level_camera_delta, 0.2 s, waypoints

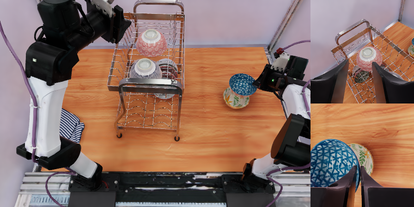R 409 800 569, -17 64 75, 96 29 -3, 4. L -101 408 515, 59 12 80, 77 21 -60, 42. Camera 962, -2 86 51, 100 3 0

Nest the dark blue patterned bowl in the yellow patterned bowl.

R497543502498499509496 L500500500500500500499
